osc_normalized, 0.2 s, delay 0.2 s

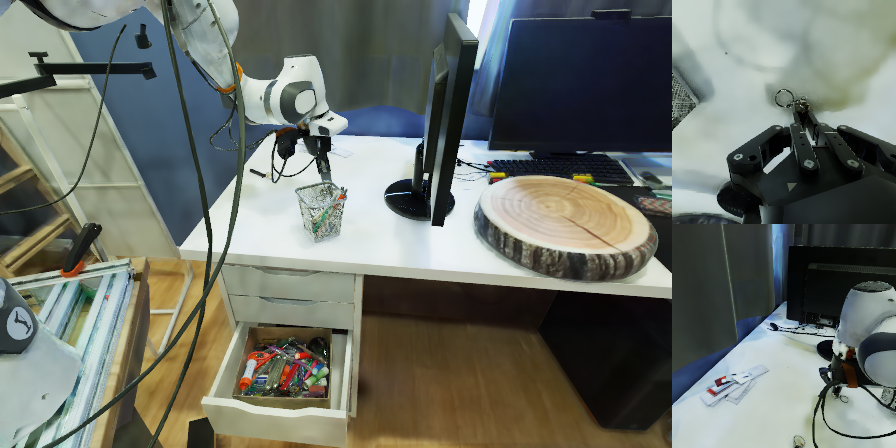R 531 506 23, 16 -4 -99, 14 99 -2, 16. Camera 311 -322 500, 23 78 -58, 96 -29 0

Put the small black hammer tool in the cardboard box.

[0.003, 0.000, 0.003, 0.002, 0.003, 0.006, 1.00]
